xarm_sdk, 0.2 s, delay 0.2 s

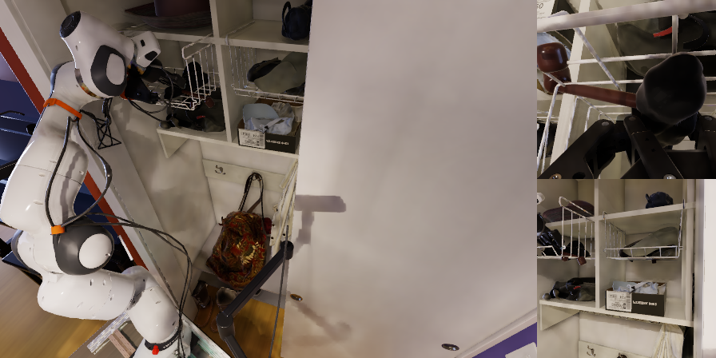R 472 235 233, 75 3 -66, -9 100 -5, 40. Camera -68 -495 575, 62 42 -66, 57 -82 0
arm.set_servo_cartesian([472.1, 234.6, 232.5, -176.1, 48.4, -172.1])
arm.set_gripper_position(390)

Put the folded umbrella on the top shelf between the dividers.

arm.set_servo_cartesian([465.2, 235.6, 247.8, -176.3, 49.5, -172.3])
arm.set_gripper_position(2)
